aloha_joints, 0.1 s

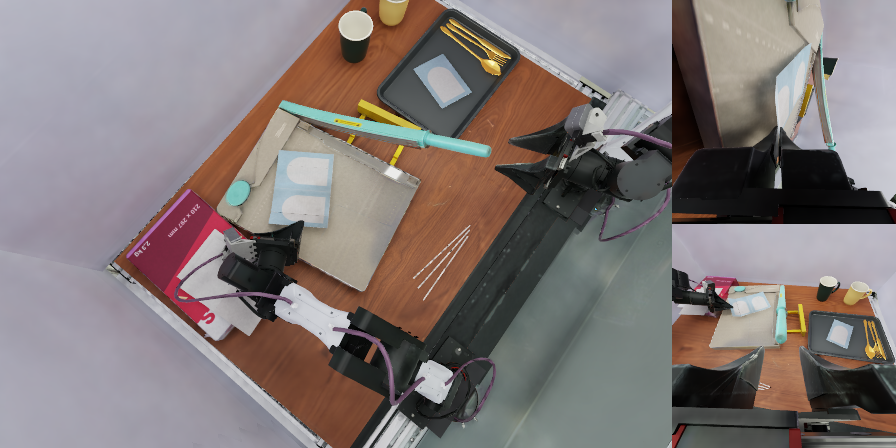R joints 78 58 55 -26 65 27, 197 -90 288, 96 17 -21, 17 -98 -1, 56. L joints 10 122 77 -10 54 -42, 464 231 71, 47 -74 -48, 26 -40 88, 1. Camera 268 330 954, 14 -18 -97, -78 -62 0
[0.182, 2.131, 1.348, -0.167, 0.947, -0.725, 0.02, 1.364, 1.005, 0.966, -0.461, 1.143, 0.471, 0.64]

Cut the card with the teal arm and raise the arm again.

[0.168, 2.148, 1.373, -0.200, 0.927, -0.715, 0.00, 1.364, 1.005, 0.966, -0.461, 1.143, 0.471, 0.63]
